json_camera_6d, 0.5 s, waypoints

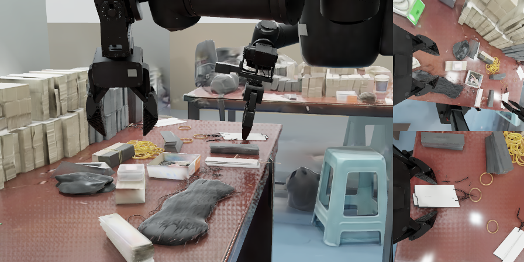R 144 18 1488, -18 95 25, 9 -23 97, 86. L -130 4 885, -2 80 60, 100 -2 5, 65. Camera 354, 0 -97 -23
{"right": {"position": [0.144, 0.018, 1.488], "rotation": [-0.978, -0.202, 0.044, 0.091, -0.232, 0.968], "gripper": 0.086}, "left": {"position": [-0.130, 0.004, 0.885], "rotation": [-0.050, -0.605, 0.795, 0.999, -0.017, 0.049], "gripper": 0.065}}

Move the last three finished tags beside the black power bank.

{"right": {"position": [0.145, 0.015, 1.484], "rotation": [-0.978, -0.202, 0.048, 0.095, -0.229, 0.969], "gripper": 0.056}, "left": {"position": [-0.130, 0.004, 0.885], "rotation": [-0.050, -0.605, 0.795, 0.999, -0.016, 0.050], "gripper": 0.065}}
